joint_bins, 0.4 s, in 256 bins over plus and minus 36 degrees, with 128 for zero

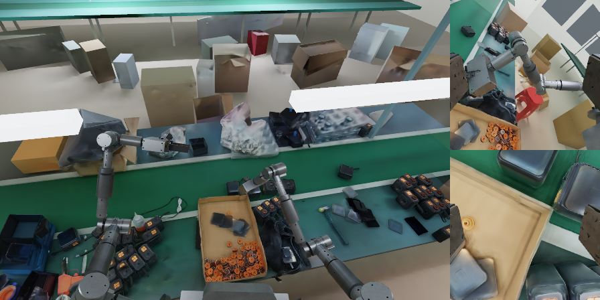R joints 155 -101 -81 -63 17 97 -8, 629 -87 171, 32 23 -92, 56 -83 -1, 78. L joints 25 79 -107 -75 -96 90 -2, 561 205 558, 0 -99 -15, -77 -10 64, 78. Camera -120 46 1252, 70 -1 -71, 2 -100 3

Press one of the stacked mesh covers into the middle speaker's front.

144 106 137 183 138 106 48 253 128 128 128 128 128 128 128 254
